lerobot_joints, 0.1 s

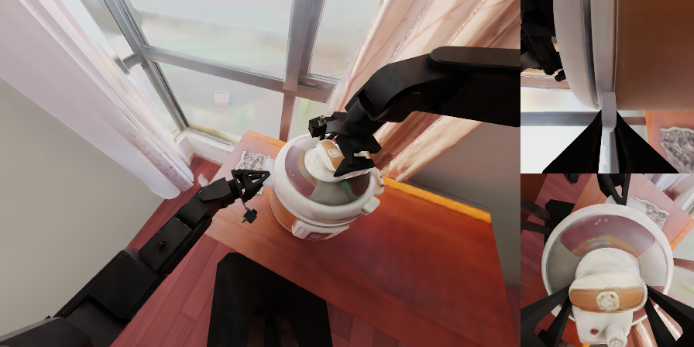R joints -79 46 92 -108 -75 38 67, 456 -135 293, -6 25 -97, 98 18 -1, 93. L joints 0 -24 -31 99 -70 4 32, 455 22 200, 44 -90 0, 0 0 -100, 16. Torso joints 35. Base. Camera 218 24 624, 50 3 -86, 2 -100 -2
{"right_j1.pos": -78.8, "right_j2.pos": 46.3, "right_j3.pos": 91.8, "right_j4.pos": -108.4, "right_j5.pos": -74.9, "right_j6.pos": 37.5, "right_j7.pos": 67.2, "right_grip.pos": 93, "left_j1.pos": 0.2, "left_j2.pos": -23.6, "left_j3.pos": -31.5, "left_j4.pos": 99.1, "left_j5.pos": -69.9, "left_j6.pos": 3.6, "left_j7.pos": 31.6, "left_grip.pos": 16, "t1.pos": 35.1, "forward.pos": 0.0, "left.pos": 0.0, "turn_left.pos": 0.0}

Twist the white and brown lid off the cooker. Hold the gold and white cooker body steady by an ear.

{"right_j1.pos": -80.0, "right_j2.pos": 46.4, "right_j3.pos": 91.5, "right_j4.pos": -108.8, "right_j5.pos": -76.6, "right_j6.pos": 37.5, "right_j7.pos": 67.9, "right_grip.pos": 81, "left_j1.pos": 0.2, "left_j2.pos": -23.6, "left_j3.pos": -31.5, "left_j4.pos": 99.1, "left_j5.pos": -69.9, "left_j6.pos": 3.6, "left_j7.pos": 31.6, "left_grip.pos": 4, "t1.pos": 35.1, "forward.pos": 0.0, "left.pos": 0.1, "turn_left.pos": 0.0}
